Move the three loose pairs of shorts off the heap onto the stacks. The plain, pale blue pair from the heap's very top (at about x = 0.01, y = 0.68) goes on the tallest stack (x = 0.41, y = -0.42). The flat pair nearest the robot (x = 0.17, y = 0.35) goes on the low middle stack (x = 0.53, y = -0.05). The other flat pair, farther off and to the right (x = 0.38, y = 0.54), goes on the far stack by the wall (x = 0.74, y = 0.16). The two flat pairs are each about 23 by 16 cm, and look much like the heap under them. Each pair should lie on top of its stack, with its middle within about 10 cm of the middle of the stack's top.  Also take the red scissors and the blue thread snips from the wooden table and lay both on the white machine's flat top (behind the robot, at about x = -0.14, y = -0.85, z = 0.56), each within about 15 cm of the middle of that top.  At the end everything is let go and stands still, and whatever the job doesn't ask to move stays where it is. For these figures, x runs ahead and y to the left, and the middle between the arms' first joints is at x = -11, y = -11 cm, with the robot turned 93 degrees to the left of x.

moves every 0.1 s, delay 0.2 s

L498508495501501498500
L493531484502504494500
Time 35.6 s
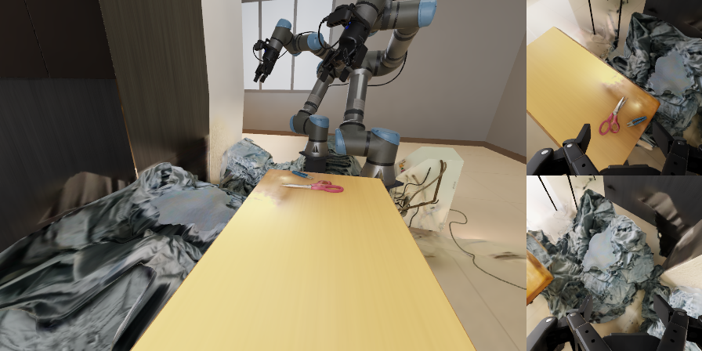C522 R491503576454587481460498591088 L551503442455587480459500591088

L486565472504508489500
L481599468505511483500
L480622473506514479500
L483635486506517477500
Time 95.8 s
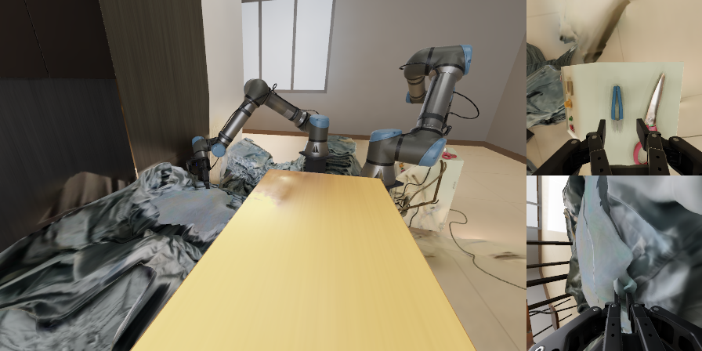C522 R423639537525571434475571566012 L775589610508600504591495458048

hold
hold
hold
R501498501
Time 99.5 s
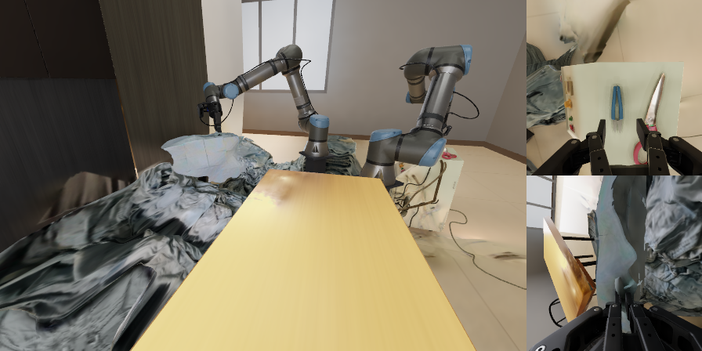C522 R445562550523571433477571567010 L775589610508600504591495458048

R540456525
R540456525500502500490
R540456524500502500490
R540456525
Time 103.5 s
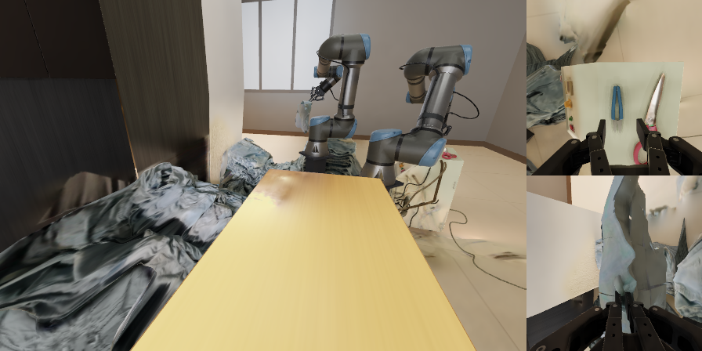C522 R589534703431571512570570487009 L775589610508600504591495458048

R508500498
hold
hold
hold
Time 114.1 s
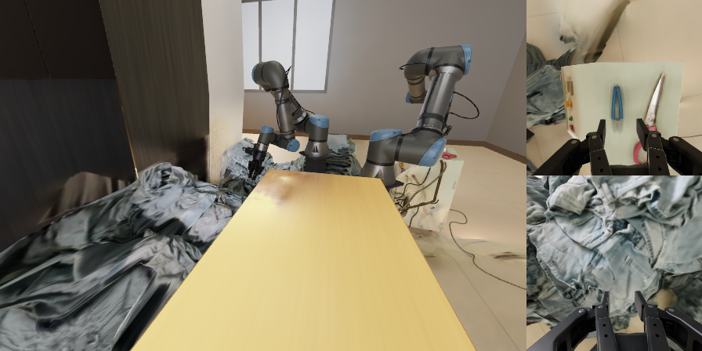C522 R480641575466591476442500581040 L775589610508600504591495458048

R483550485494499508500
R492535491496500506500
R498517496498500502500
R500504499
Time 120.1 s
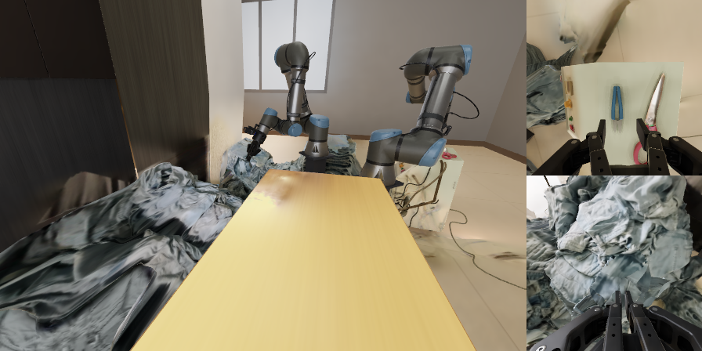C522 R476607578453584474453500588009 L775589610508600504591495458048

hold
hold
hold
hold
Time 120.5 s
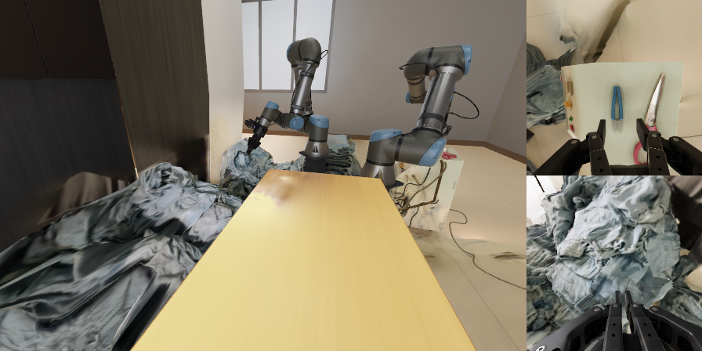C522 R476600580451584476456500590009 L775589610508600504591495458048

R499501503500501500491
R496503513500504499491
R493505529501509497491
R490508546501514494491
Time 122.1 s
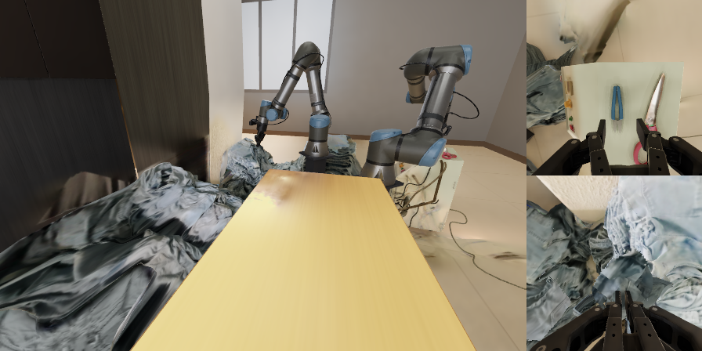C522 R493612670482598507550503587009 L775589610508600504591495458048

R568503557494525493491
R562502545495522494491
R553501533495518495491
R541501523496513496491
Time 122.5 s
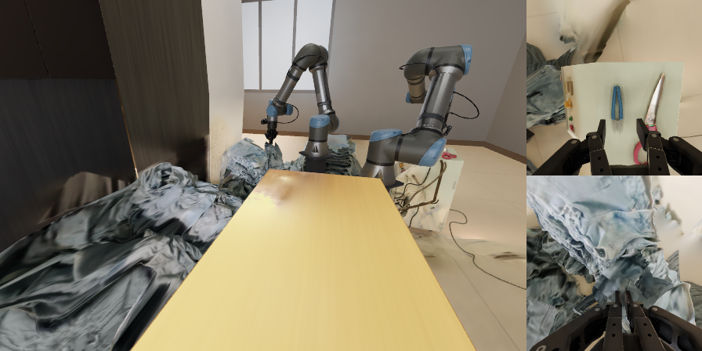C522 R518614695495600504577501564009 L775589610508600504591495458048

R525501513497508498491
R511500505499503499491
R503500501
hold
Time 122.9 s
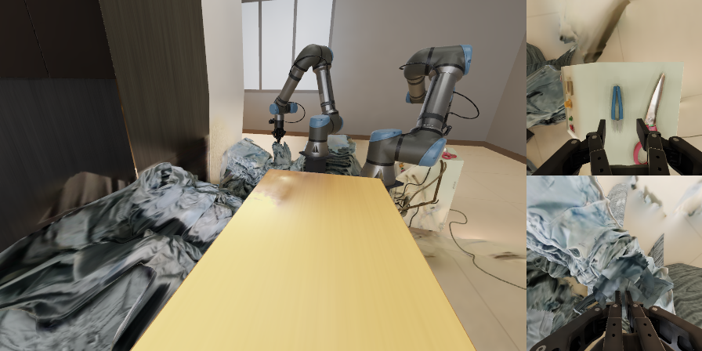C522 R531614703500600500586500552009 L775589610508600504591495458048

hold
hold
hold
hold
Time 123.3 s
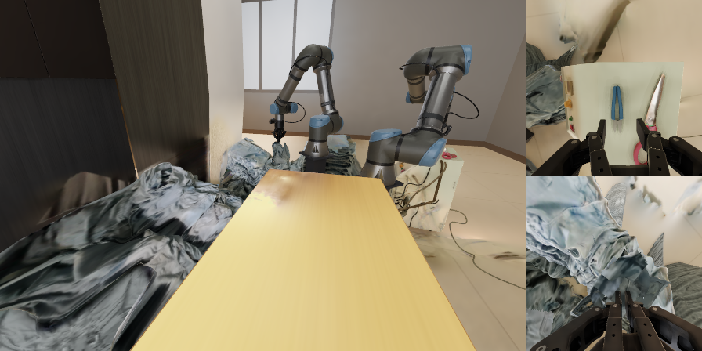C522 R532614703500600500586500551009 L775589610508600504591495458048

hold
R500504501
R499508502
R499511503
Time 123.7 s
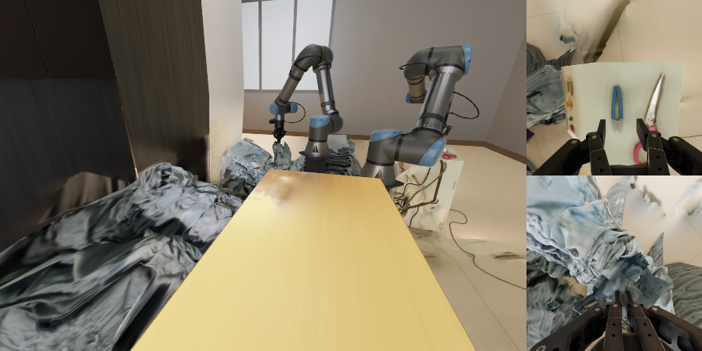C522 R532614703500600500586500552009 L775589610508600504591495458048

R499511503
R499511503
R498511503
R499511503
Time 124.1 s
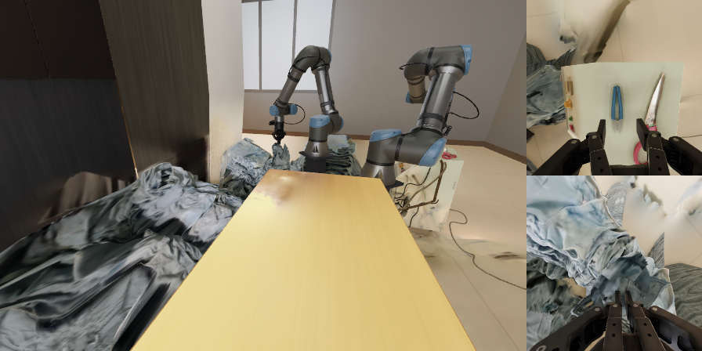C522 R532617704500600500586500552009 L775589610508600504591495458048

R499511503
R499512503
R498511503
R499511504
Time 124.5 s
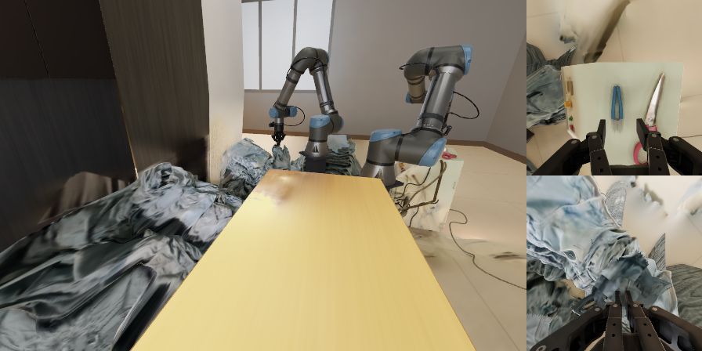C522 R531621705500600500586500552009 L775589610508600504591495458048

R499507503
R499508502
R499509502
R499511503
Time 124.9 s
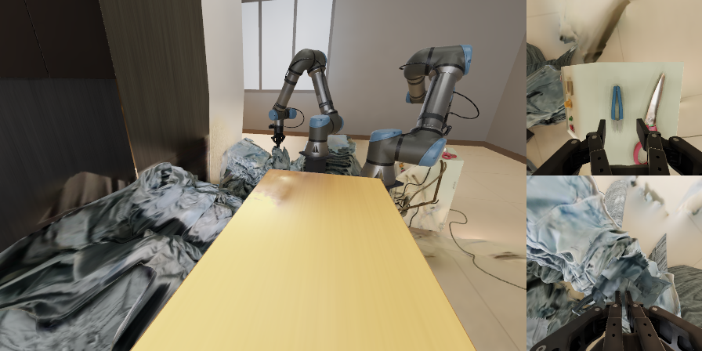C522 R531624706500600500586500552009 L775589610508600504591495458048

R499510503
R499509503
R499509502
R499508502
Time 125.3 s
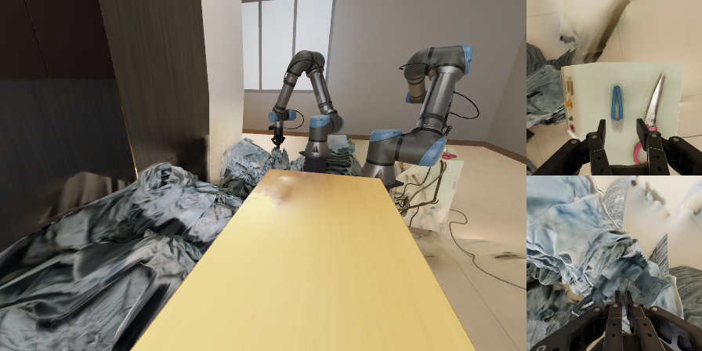C522 R530628707500600500586500552009 L775589610508600504591495458048

R499507502
R499506502
R499506502499501500491
R499505501
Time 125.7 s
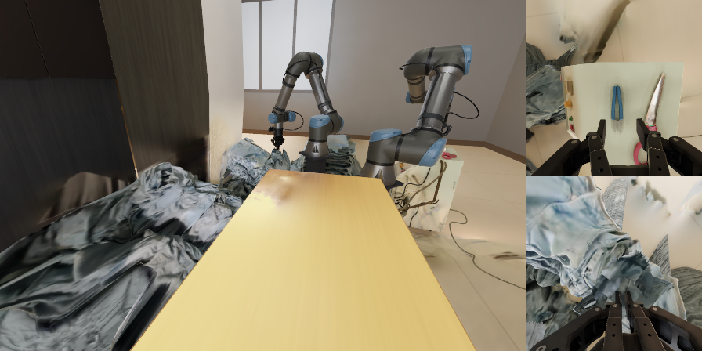C522 R530630708500600500586500552009 L775589610508600504591495458048

R499505501
R500504500
R500504501
R500504500
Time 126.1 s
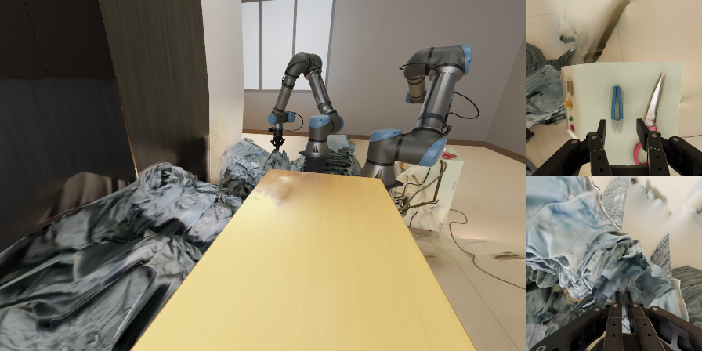C522 R530632708500600500586500551009 L775589610508600504591495458048

R499504501
R499504500
R499503501
R500504500
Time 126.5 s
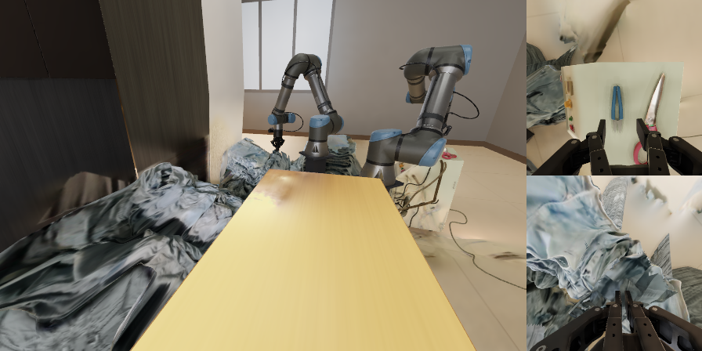C522 R530633709500600500586500551009 L775589610508600504591495458048

R500504500
R500504500
R500503500
R500503500
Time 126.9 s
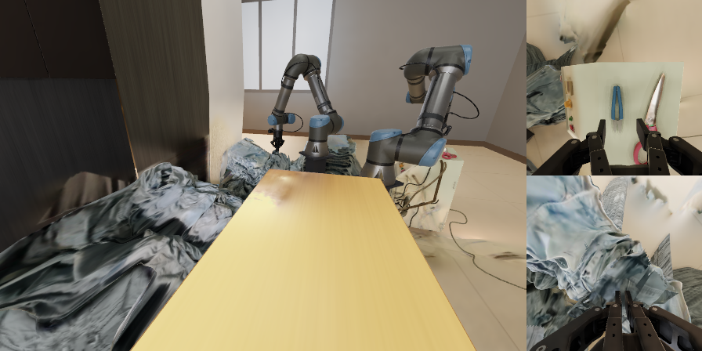C522 R530634709500600500586500551009 L775589610508600504591495458048

R500504501
R500503500
R500502500
hold
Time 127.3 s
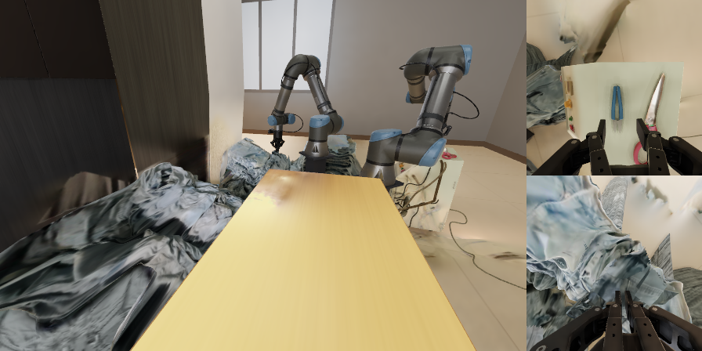C522 R530635709500600500586500551009 L775589610508600504591495458048

hold
hold
hold
R500500499500500500540
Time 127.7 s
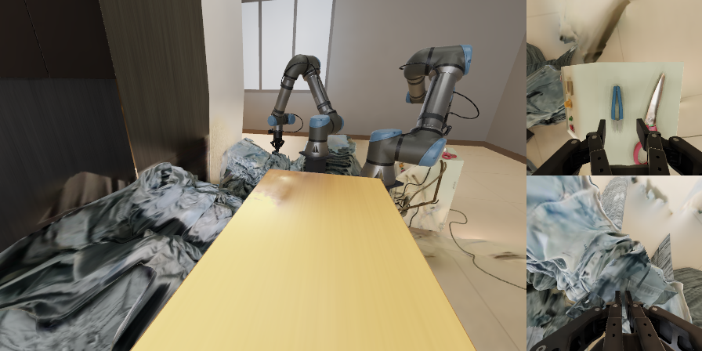C522 R530635709500600500586500551009 L775589610508600504591495458048

R500500500500500500540
R500499500500500500540
R499498501500500500540
R499475500500500500540
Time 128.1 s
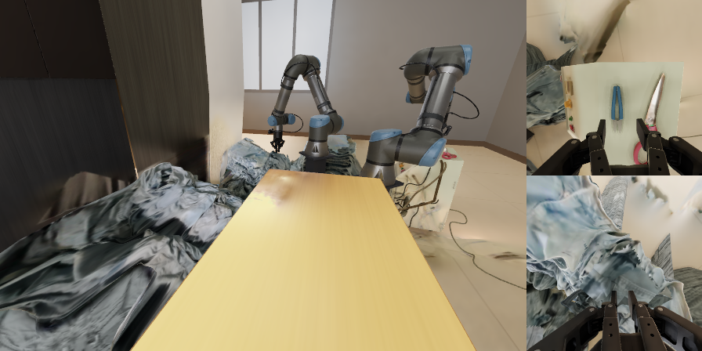C522 R530635709500600499586500551026 L775589610508600504591495458048

R499452501500500500528
R497440484501500500516
R495446467
R497469470
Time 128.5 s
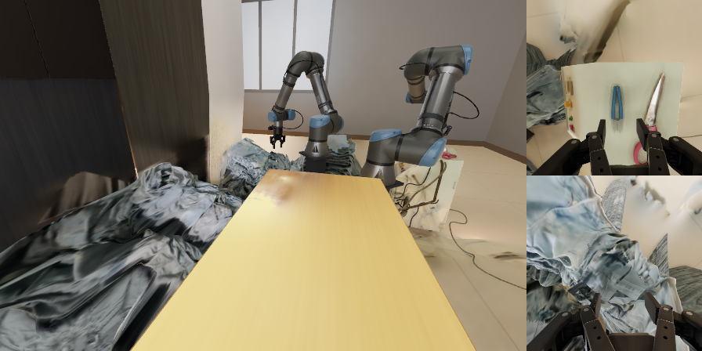C522 R530625708500600499586500551069 L775589610508600504591495458048

R499486488
hold
hold
hold
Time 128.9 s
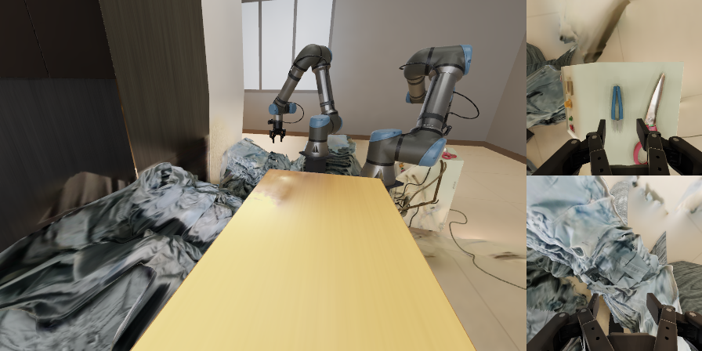C522 R529614700500600500586500551072 L775589610508600504591495458048

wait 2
R493500499
R475501495500498500500
R446501488500497500500
R419503477500495500500
R396504463500495500500
R381506445500494500500
R372507424500493500500
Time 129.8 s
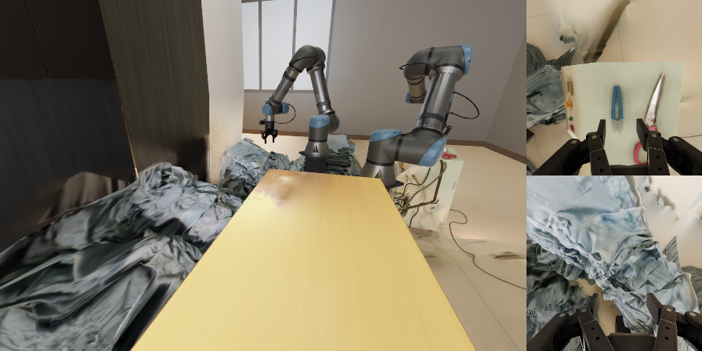C522 R508615695500600500584500554072 L775589610508600504591495458048

R417505444500495500500
R419507430500495500500
R413508408500495500500
R423507417500495500500
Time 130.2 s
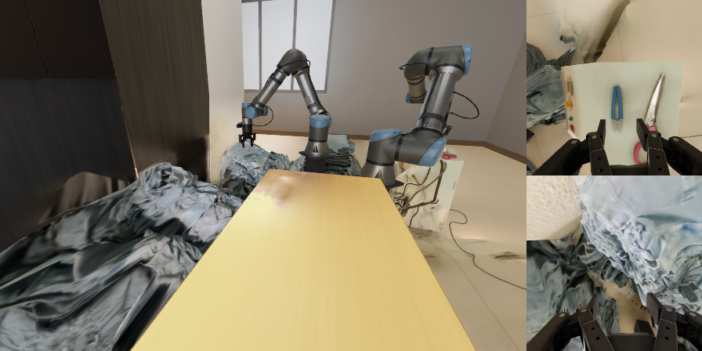C522 R469617673500600500580500560072 L775589610508600504591495458048

R435508410500495500500
R438510394500495500500
R445508404500495500500
R461508408500496500500
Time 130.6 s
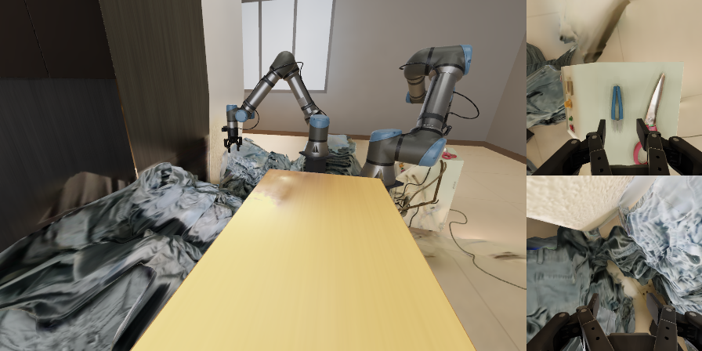C522 R442619641500600501576500565072 L775589610508600504591495458048

R468509403499496500500
R463511377499495500500
R479509406500496499500
R489505441
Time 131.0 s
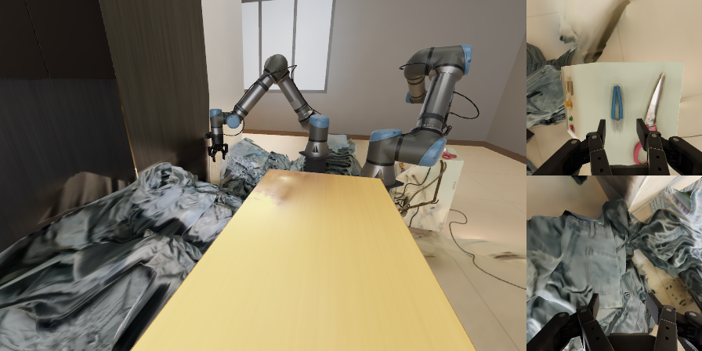C522 R426622603500600500572500570072 L775589610508600504591495458048

R496503474
R499501494
hold
hold
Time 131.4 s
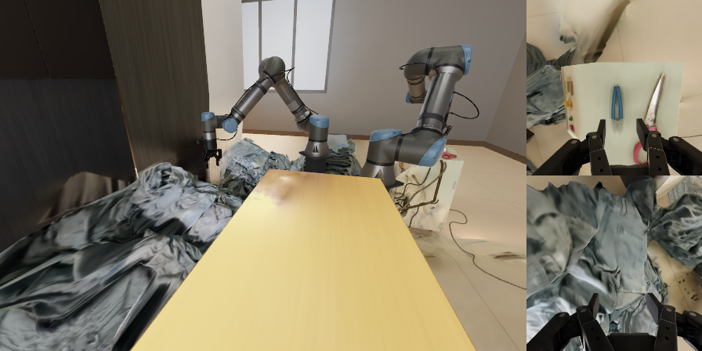C522 R421624583500600500570499572072 L775589610508600504591495458048

hold
hold
hold
hold
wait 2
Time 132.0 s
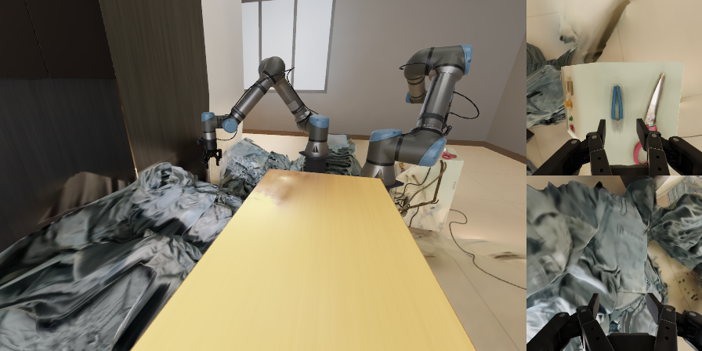C522 R422624583500600500570499572072 L775589610508600504591495458048

hold
hold
hold
hold
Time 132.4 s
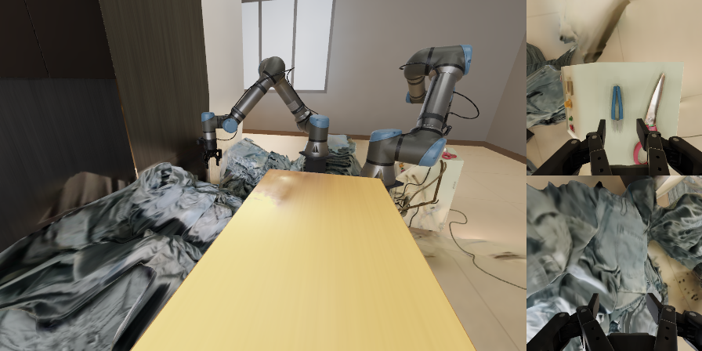C522 R422624583500600500570499572072 L775589610508600504591495458048

hold
hold
hold
hold
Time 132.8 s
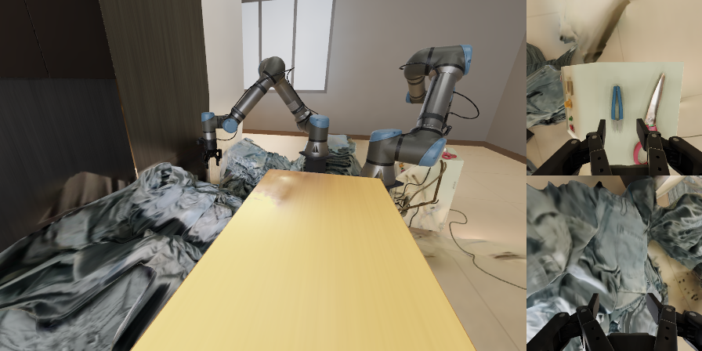C522 R422624583500600500570499572072 L775589610508600504591495458048

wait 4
R493509503
R478532511
R461560522
R454581531
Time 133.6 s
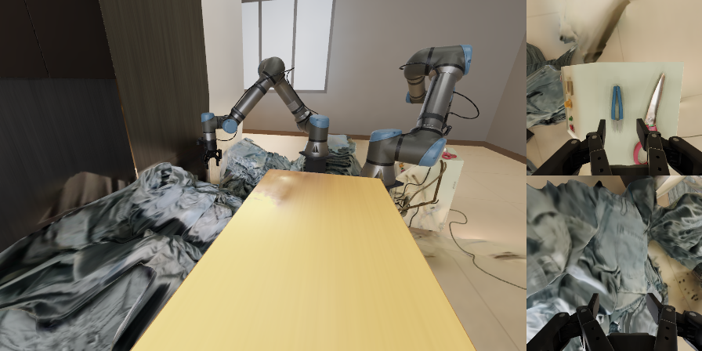C522 R420627583501600501570499572072 L775589610508600504591495458048

R460582532
R474562525
R489529513
R497507504
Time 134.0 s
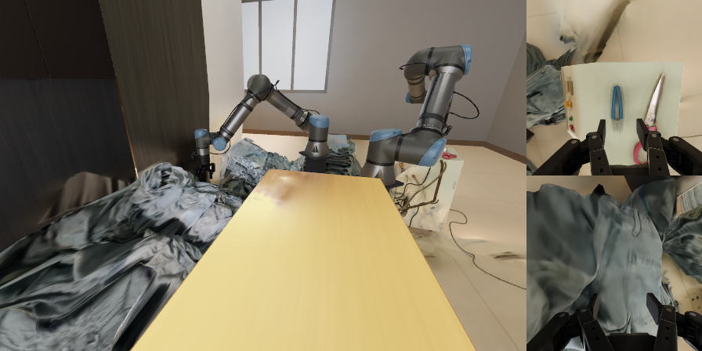C522 R406653593501600500570499572072 L775589610508600504591495458048

hold
R498499500
R499499500
R499499500
R500499501
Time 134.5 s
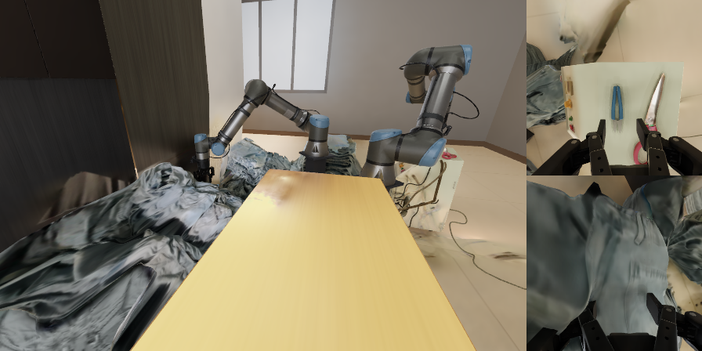C522 R404658595501600500570499572072 L775589610508600504591495458048

hold
R499500500
R499501500
R500502500
R501504500
R501504500
